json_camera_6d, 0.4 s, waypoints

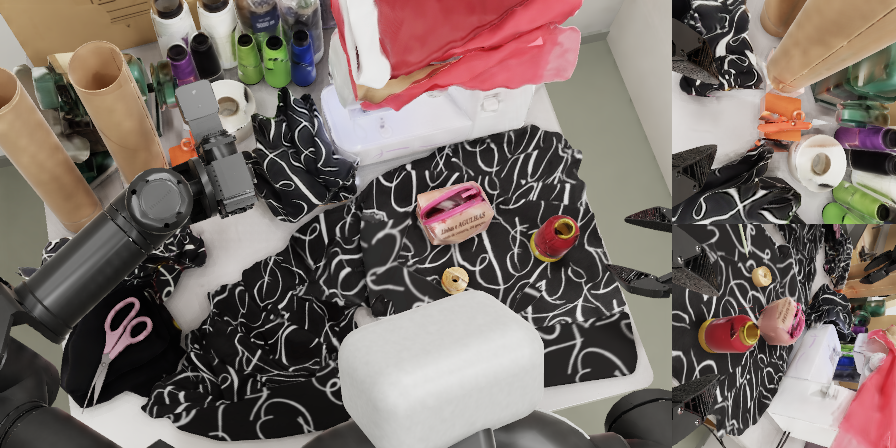R 419 28 1253, -78 -21 58, 46 -83 32, 78. L -188 -53 1253, -23 1 97, 92 -32 22, 62. Camera 1305, 0 -36 -93
{"right": {"position": [0.419, 0.028, 1.253], "rotation": [-0.417, -0.516, -0.748, 0.459, -0.830, 0.316], "gripper": 0.078}, "left": {"position": [-0.188, -0.053, 1.253], "rotation": [-0.316, -0.946, -0.067, 0.920, -0.323, 0.222], "gripper": 0.062}}

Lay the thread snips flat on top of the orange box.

{"right": {"position": [0.419, 0.028, 1.253], "rotation": [-0.418, -0.515, -0.748, 0.460, -0.830, 0.315], "gripper": 0.078}, "left": {"position": [-0.180, -0.015, 1.225], "rotation": [-0.305, -0.950, -0.068, 0.921, -0.312, 0.231], "gripper": 0.065}}
